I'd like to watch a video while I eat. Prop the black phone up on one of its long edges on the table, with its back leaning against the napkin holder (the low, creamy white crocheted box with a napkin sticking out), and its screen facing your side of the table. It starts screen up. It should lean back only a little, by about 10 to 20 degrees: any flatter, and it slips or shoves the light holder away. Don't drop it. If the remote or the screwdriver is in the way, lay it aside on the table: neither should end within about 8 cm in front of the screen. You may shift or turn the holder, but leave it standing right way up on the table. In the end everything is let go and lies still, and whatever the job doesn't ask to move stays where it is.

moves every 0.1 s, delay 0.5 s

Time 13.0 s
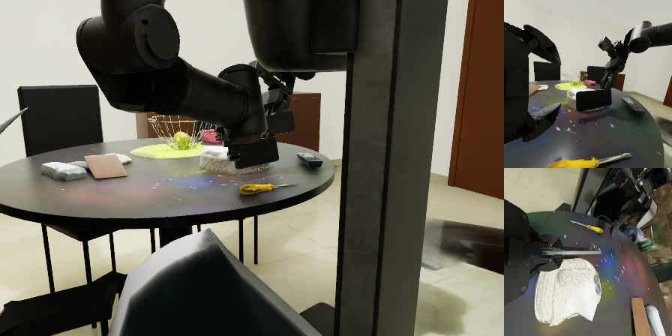C513 R513551553474582450434523571010e602479546 L487535515485519597511598482093e467487383

R496504503 L499498497
R496504503 L499498496
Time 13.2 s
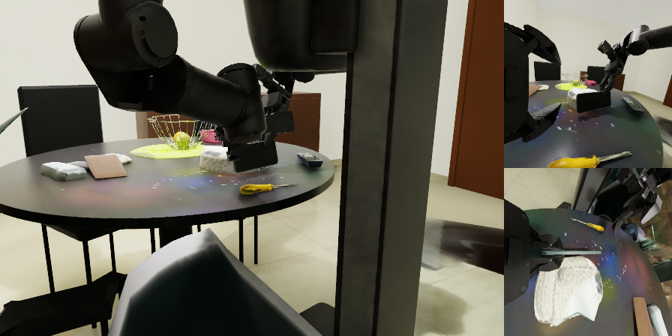C513 R512553554475582449434523571010e601479546 L487535514485519597511598482093e467486382

R497503502 L498499496
R498503502 L499499497
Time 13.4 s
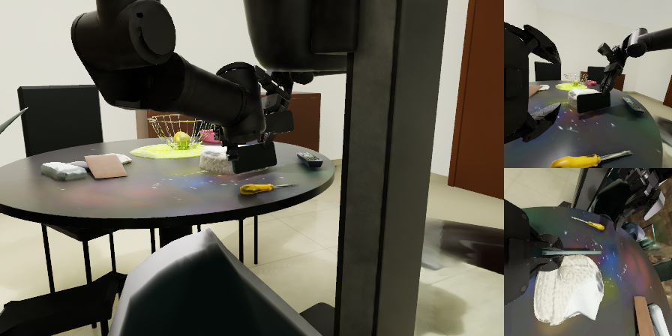C513 R511554555474582450434523571010e600479547 L486535513485519597512598482093e466486382

R498504501 L499499498
R498502501
